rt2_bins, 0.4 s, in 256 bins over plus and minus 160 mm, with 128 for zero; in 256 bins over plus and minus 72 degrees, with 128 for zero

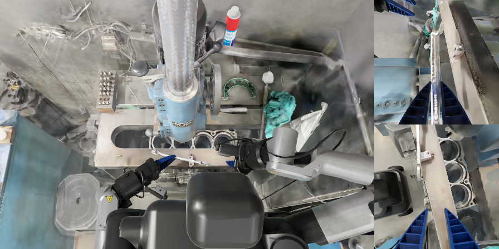R 261 -116 110, 19 36 -91, 97 -22 11, 28. L 273 102 59, 57 -80 -19, -22 8 -97, 16. Camera 27 48 1048, 36 -1 -93, 0 -100 0

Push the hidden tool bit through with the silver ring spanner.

0 128 128 128 128 128 128 186 142 81 130 127 123 131 255
